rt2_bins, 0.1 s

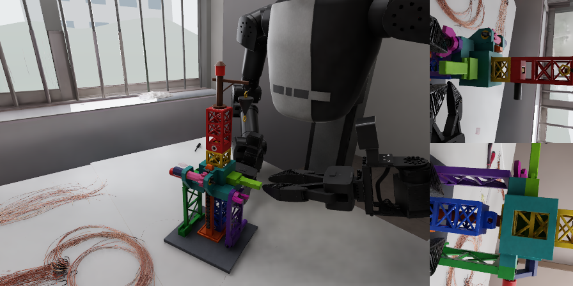R 334 -12 71, 91 41 -7, 41 -90 14, 48. L 321 130 189, 36 -90 -24, -93 -38 1, 36. Camera 712 435 479, -57 -73 -38, -79 61 1

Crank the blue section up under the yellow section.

0 129 118 135 106 111 135 134 128 128 128 128 128 128 155
